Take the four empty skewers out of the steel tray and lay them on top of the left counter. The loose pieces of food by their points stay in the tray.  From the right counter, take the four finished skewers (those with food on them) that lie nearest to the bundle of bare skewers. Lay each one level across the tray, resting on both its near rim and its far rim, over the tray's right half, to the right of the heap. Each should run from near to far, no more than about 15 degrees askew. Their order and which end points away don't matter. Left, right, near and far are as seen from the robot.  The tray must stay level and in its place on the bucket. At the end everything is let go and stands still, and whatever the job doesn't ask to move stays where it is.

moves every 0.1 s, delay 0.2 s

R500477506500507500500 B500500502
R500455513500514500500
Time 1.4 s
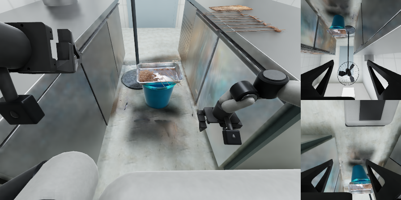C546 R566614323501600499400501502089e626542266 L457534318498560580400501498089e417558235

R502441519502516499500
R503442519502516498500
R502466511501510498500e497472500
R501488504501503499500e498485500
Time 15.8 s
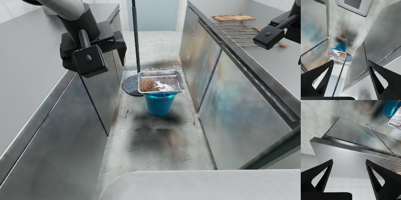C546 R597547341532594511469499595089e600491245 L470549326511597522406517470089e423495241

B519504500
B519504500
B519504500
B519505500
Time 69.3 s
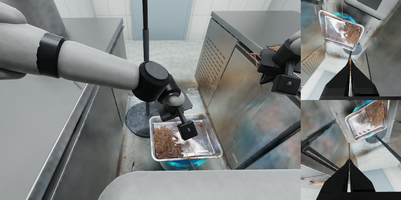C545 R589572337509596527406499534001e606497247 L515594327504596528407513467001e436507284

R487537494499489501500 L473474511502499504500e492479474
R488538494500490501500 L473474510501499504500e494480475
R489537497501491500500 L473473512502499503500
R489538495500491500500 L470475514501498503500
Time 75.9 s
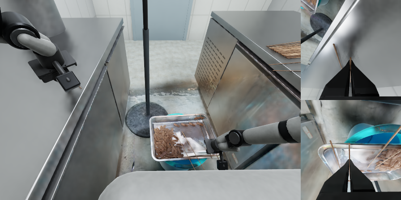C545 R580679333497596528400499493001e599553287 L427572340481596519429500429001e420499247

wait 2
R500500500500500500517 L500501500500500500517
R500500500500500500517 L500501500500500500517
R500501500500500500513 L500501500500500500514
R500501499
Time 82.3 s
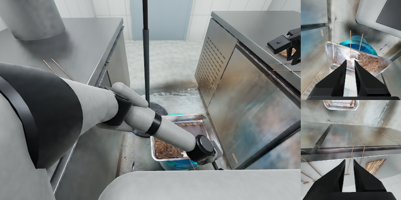C545 R627561358526595519495482598021e606499259 L559656311516597520406521473020e477558303

R506504501499504501500 L503512501
R504503501499503501500 L502510501
R503503501499503501500 L501509501
R503502500499503501500 L502507501
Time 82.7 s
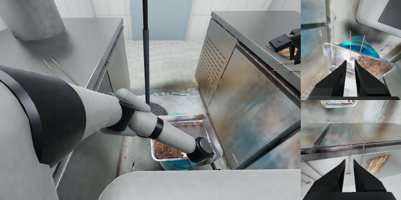C545 R630562359527595517500482598021e606500261 L560660312516597520406521473020e479561302

R502502500499503501500 L501506501
R502502500 L501507501
R502503500499502501500 L501507501
R502503500 L500506501
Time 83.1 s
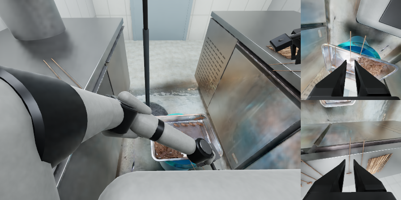C545 R632562360527595516503482598021e606500262 L560662312516597520406521473020e480563301

R500502499 L500503501
R499502499 L499502501
R499502499 L499502501
R499501499 L500502501
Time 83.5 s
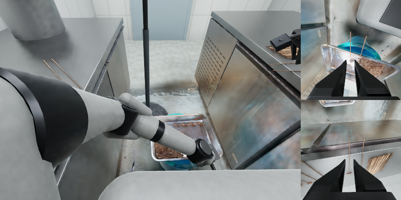C545 R633562360527595516504482598021e605500263 L561663312516597519406521473020e480564301

R499502499 L500502501
R499502499
hold
hold
hold
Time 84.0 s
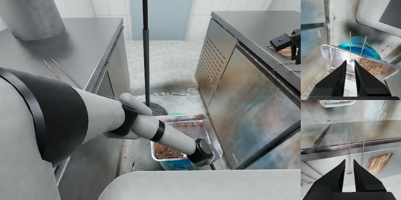C545 R632562360527595515504483598021e605500263 L561664312516597519406520473020e481565300

R500511502500502501500 L504514495
R500522503 L509527490
R499522503499502500500 L509525487
R499518503 L510518488
R500516504 L509516493
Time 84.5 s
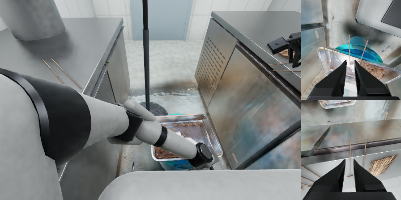C545 R632568361526596513507484599021e606502265 L563672309515597519406520473020e484569298

R502517503 L506519495
R502518502 L505519495
R501514502 L505514498
R501512501 L504512499
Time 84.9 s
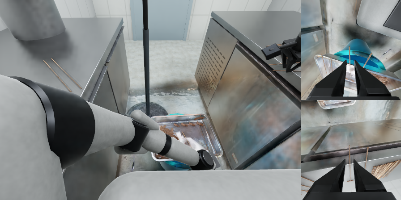C545 R632574362526596513507485599021e606504267 L565679308515597519406520473020e488574294

R502508501 L503508499
R502506501 L503505499
R501504501501499500495 L502502500499501499495
R501502501501499500495 L501501500499500500495
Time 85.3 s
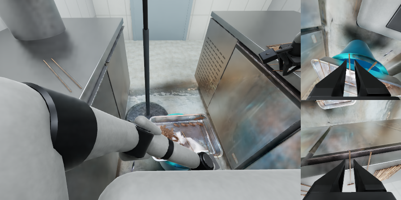C545 R632576362526596513508485599021e606505268 L565681308515597519406520473020e489576293

R501501500500500499495 L499501501500500500495
R501501500500500499495 L499501502500499500495
R501501500500499500495 L499501502500499500495
R501501500500500500495 L499501502500499500495
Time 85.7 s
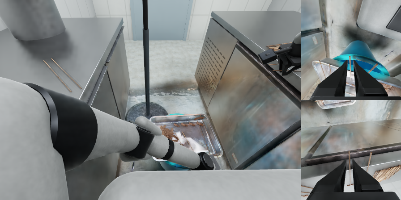C545 R632576362526596513508484598013e606505268 L566682308516597518405520475012e490576292

R501501500500500499495 L499501501500499500495
R501501500500500499495 L500500501500500500495
hold
hold
